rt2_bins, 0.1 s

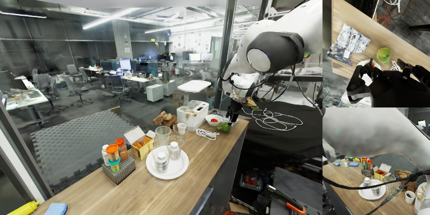R 490 -484 77, 22 1 -98, -47 87 -10, 82. Camera 267 383 541, 64 -66 -40, -73 -68 -5

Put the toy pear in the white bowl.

0 128 128 128 128 128 128 1
